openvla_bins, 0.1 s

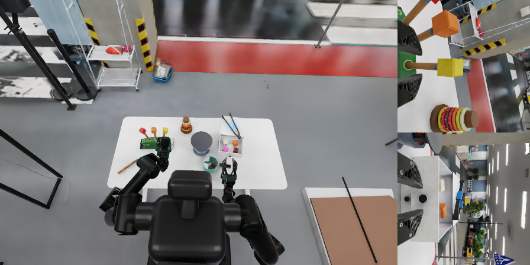R 199 170 1337, 14 -82 55, 99 13 -5, 36. L -236 42 1397, -13 -51 85, 97 10 21, 31. Camera 1339, 2 -55 -83

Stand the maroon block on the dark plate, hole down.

128 130 127 128 128 128 96 128 128 128 128 128 128 84
